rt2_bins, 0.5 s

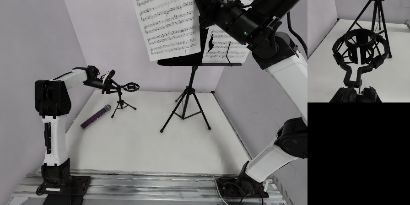R 312 -117 680, 73 58 36, -57 81 -16, 9. L 470 233 228, 10 -93 -35, -99 -11 2, 35. Camera -169 14 676, 76 -1 -66, 1 -100 2

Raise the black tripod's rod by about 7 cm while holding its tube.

0 132 150 121 138 125 134 255 128 128 128 128 128 128 255
